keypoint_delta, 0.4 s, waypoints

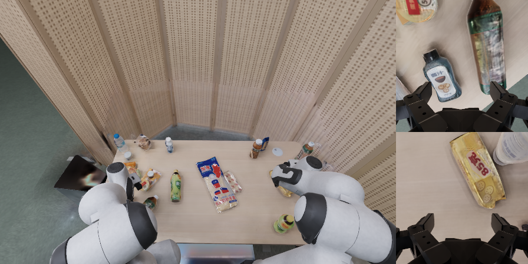R 497 1028 465, -2 99 11, 100 3 -9, 85. L -382 1031 373, -9 99 -10, 67 -1 -74, 85. Camera 1157, 0 76 65, 100 0 0

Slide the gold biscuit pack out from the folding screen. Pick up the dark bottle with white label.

R559556524499501457485496551 L445550500514500508482497472
